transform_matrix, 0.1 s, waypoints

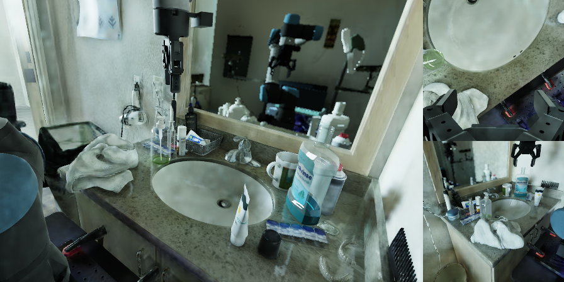R 356 -5 321, 5 -1 -100, -63 -77 -2, 85. Camera -44 -365 406, 80 47 -38, 54 -84 10
matrix: 0.773 -0.633 0.048 0.356 -0.633 -0.774 -0.009 -0.005 0.043 -0.023 -0.999 0.321; gripper: 0.085

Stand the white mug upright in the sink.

matrix: 0.811 -0.585 0.031 0.420 -0.585 -0.811 -0.019 -0.044 0.036 -0.003 -0.999 0.316
